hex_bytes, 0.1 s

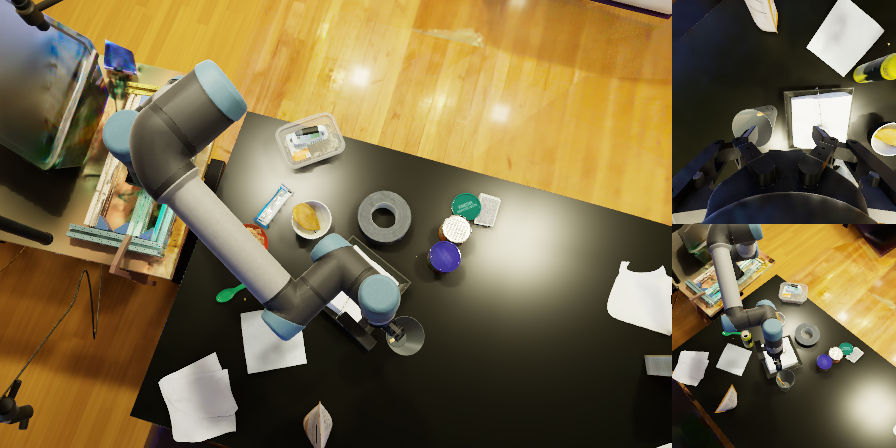R 101 1168 77, 6 100 -7, -71 10 69, 85. Camera 1405, 0 97 26, 100 0 0

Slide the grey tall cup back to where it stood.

7C07CE83180A7FF81D016
